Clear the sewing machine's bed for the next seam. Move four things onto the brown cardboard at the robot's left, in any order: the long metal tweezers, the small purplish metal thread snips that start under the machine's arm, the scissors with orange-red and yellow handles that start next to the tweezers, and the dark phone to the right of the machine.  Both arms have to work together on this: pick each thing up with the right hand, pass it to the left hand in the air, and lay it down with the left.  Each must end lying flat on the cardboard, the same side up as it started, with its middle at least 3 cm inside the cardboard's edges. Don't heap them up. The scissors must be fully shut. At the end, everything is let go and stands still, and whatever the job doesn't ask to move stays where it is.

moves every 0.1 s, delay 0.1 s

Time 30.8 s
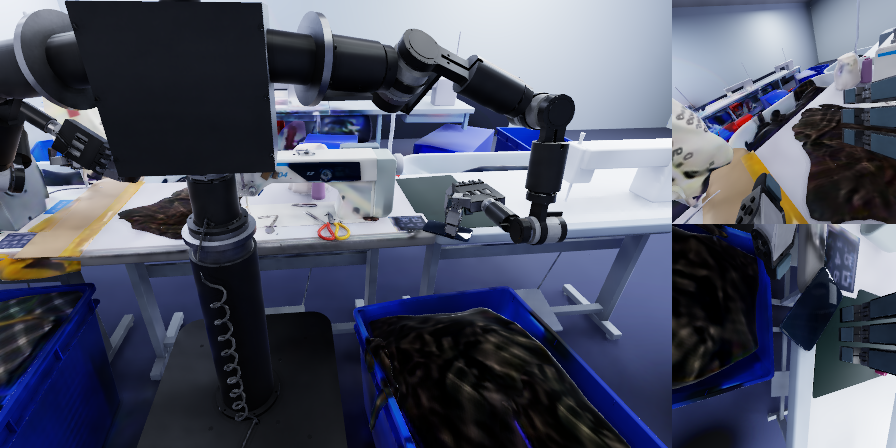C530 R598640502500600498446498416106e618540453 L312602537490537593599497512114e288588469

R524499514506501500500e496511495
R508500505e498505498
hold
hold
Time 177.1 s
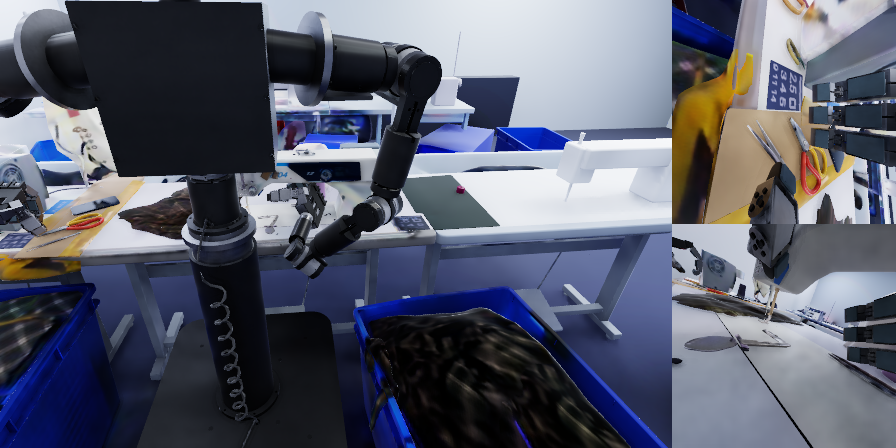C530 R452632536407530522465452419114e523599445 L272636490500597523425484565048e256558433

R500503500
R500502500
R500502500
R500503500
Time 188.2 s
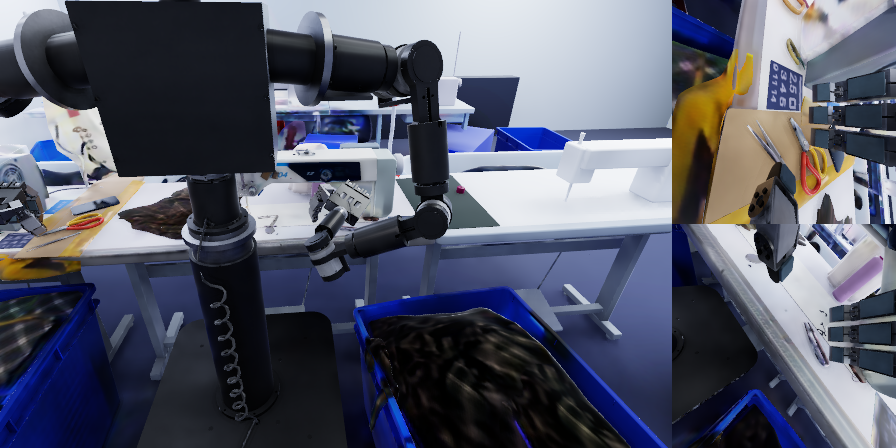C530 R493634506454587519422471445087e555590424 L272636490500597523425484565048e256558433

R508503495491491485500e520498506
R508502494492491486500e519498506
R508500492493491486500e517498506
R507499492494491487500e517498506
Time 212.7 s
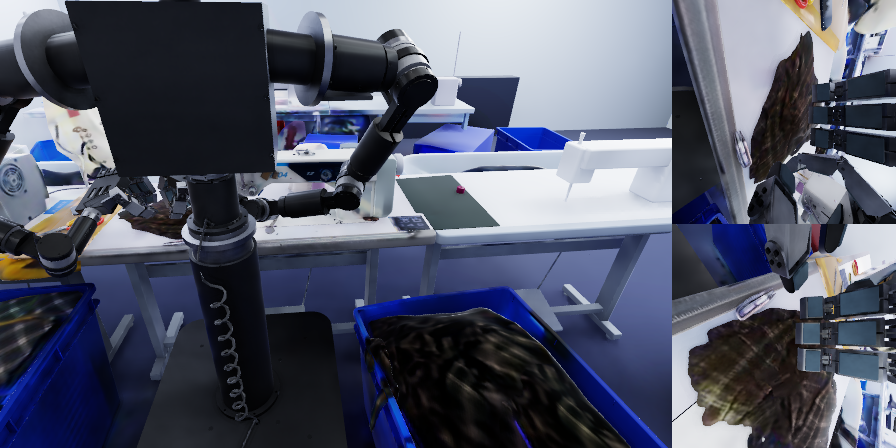C530 R374629500474596497541508409011e509598472 L361621495540584536447489584048e283586427

hold
R504502497502499499530
R508503492504498497530
R510504490505499496509
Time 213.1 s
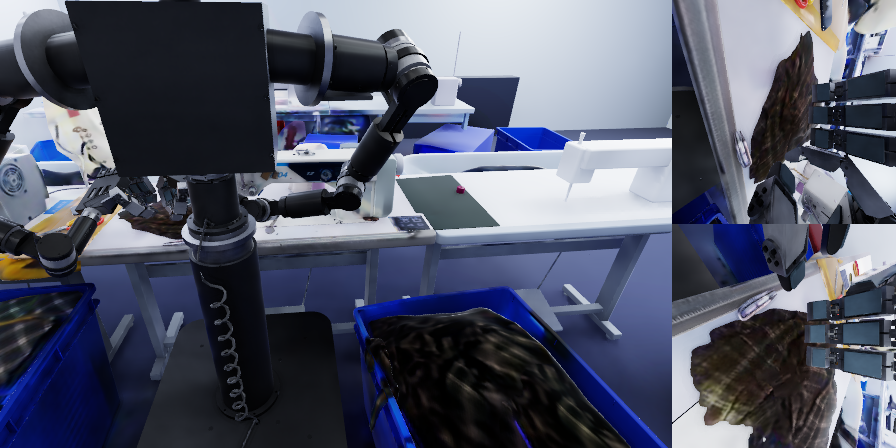C530 R375629499475597498542509410037e511599472 L361621495540584536447489584048e283586427

R510505490504499496500
R510504490504498496500
R510504491504499496500
R505503495502500498500e505502490
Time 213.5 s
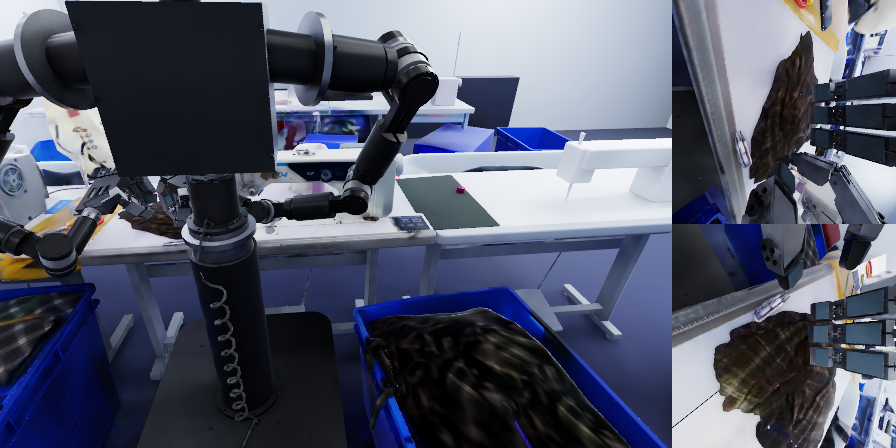C530 R379631494481598504545512411041e515600469 L361621495540584536447489584048e283586427

R505505495502499498531
R507507493504499497531
R508509491504499497509
R509509491504499496500
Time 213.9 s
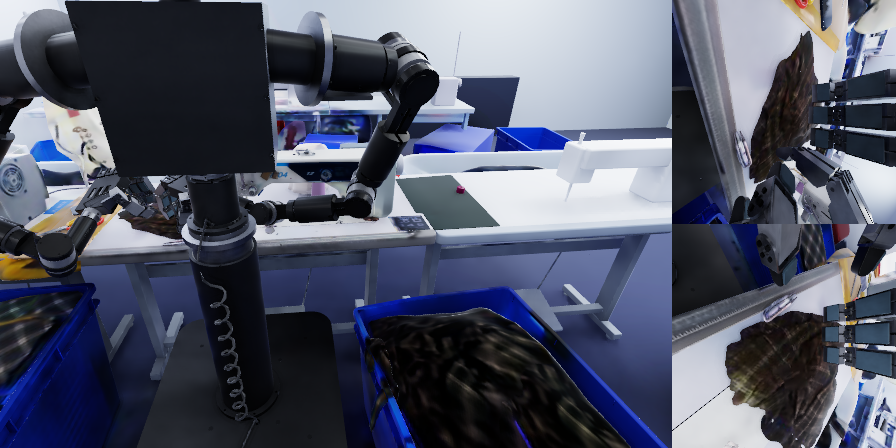C530 R382633492484598508546515412072e517601466 L361621495540584536447489584048e283586427

R509509492504499496500
R508508492503499497500
R507508493503499497500
R504505496
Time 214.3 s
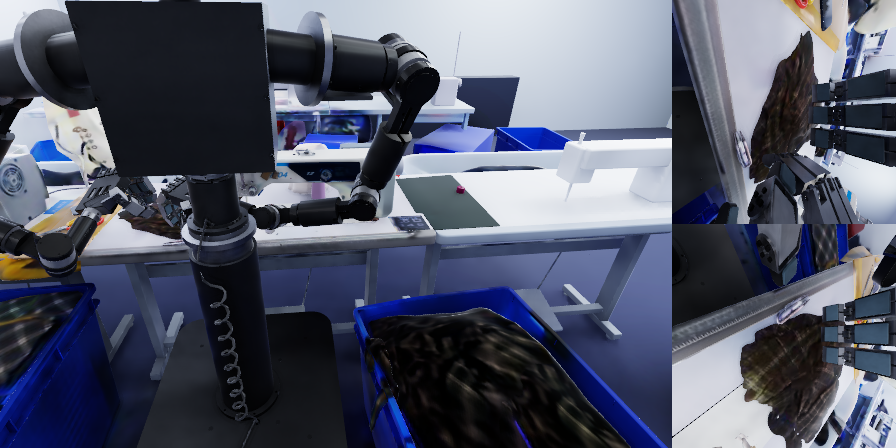C530 R385636489489599513548517414071e520601464 L361621495540584536447489584048e283586427

R503505497501499499515
R503507496502499499515
R504508496e502500493
R503507497501500499500e501500492
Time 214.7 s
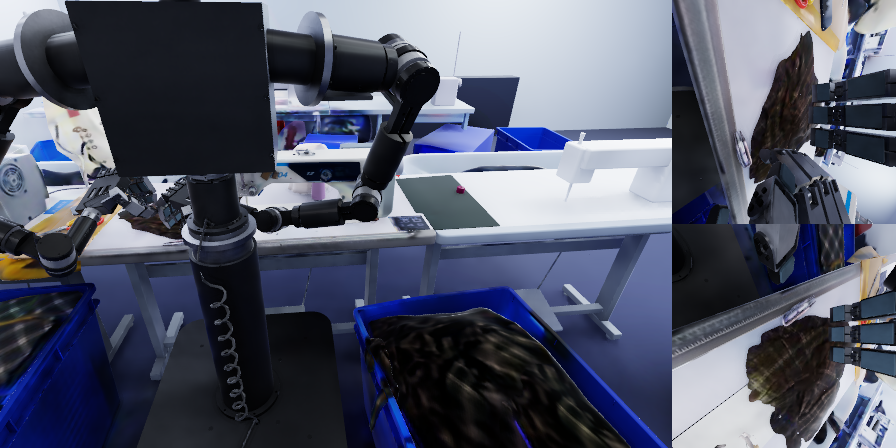C530 R387639487490598516549518415086e521602463 L361621495540584536447489584048e283586427

R503507498502500498500
R503506498
R503505497501499499500
R502505497
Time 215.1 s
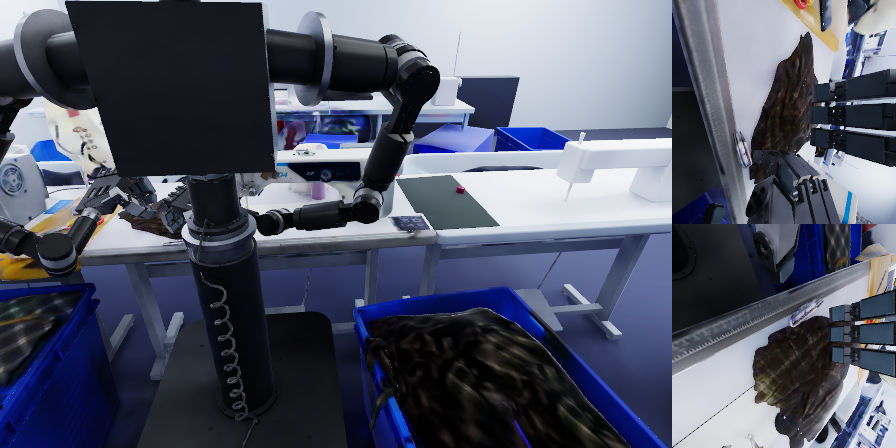C530 R388642486493598517550519415085e521602461 L361621495540585536447489584048e283586427

R502505498501500499500
R502504499
R501503498
R501502499501500499500
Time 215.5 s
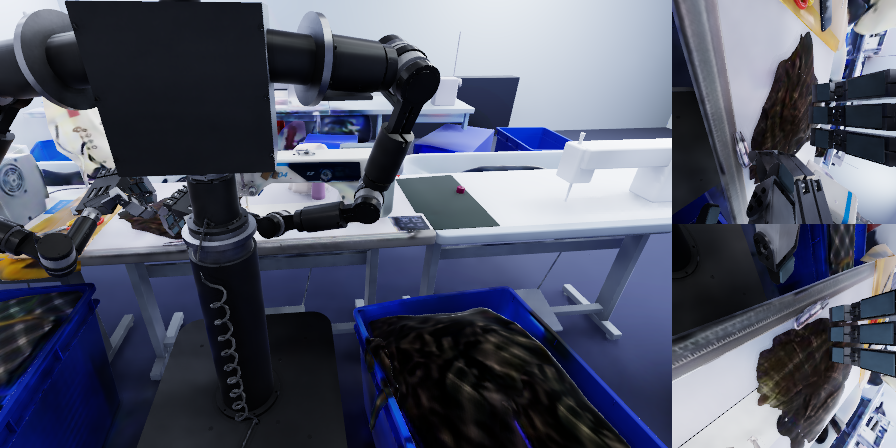C530 R389644485494598518550519416085e522602461 L361621495540585536447489584048e283586427

R501502499
R500503499
R500503499
R500502500
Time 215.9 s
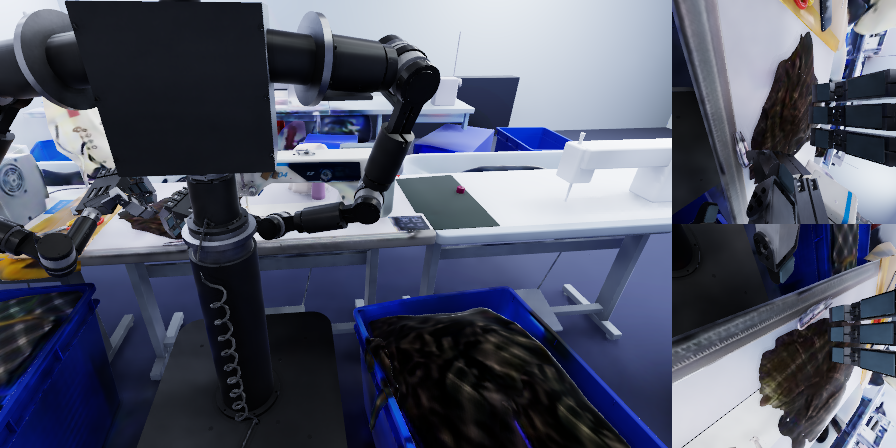C530 R390645485495598519550519416085e522602460 L361621495540585536447489584048e283586427

R500502500
R500502500
R500502499
R500502499
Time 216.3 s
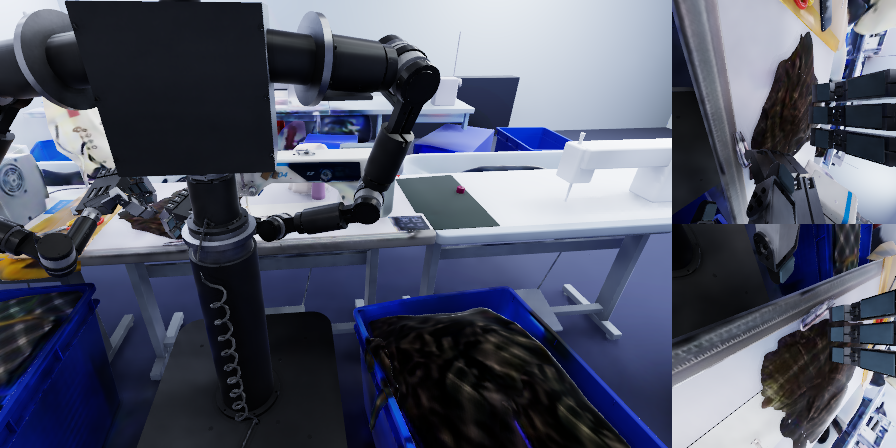C530 R390646485495598519550519416085e521602460 L361621495540585536447489584048e283586427

R501502499
R501502500
R500502500
R500502499501499500500e499499494
